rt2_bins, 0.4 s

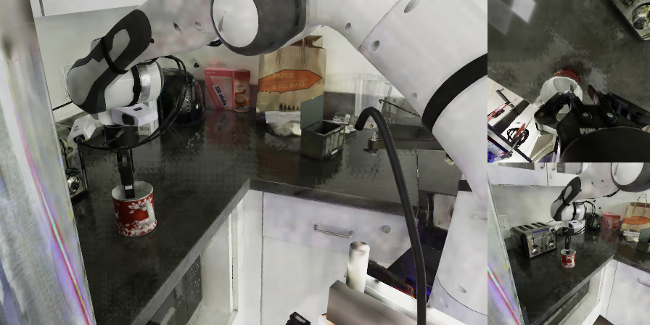R 720 90 72, -7 4 -100, 87 -49 -8, 40. Camera -71 489 539, 65 -63 -42, -70 -71 0

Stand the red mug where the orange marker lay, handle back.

0 128 128 181 128 127 128 97
